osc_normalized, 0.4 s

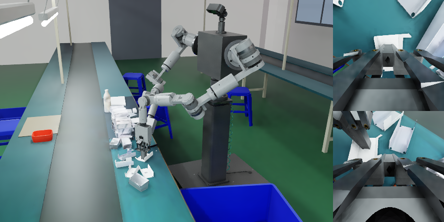R 495 44 26, 47 44 -77, 68 -73 0, 0. L 494 130 16, 1 0 -100, 63 -78 1, 0. Camera 924 1745 915, -31 -89 -34, -94 33 0

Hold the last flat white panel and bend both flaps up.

[-0.037, 0.038, 0.016, 0.000, 0.000, 0.000, 1.00, 0.000, 0.000, 0.000, 0.000, 0.000, 0.000, 1.00]
